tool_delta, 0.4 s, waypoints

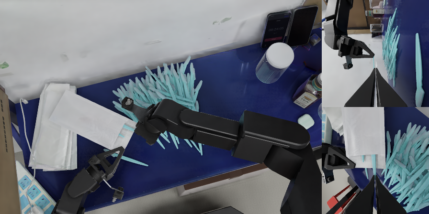R -53 1116 246, -41 91 -8, 47 29 84, 2. L -114 1133 193, 72 0 69, 0 100 0, 1. Camera 1221, 0 96 28, 100 0 0

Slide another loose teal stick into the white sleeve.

R513499504500500500498 L500500500500500500499
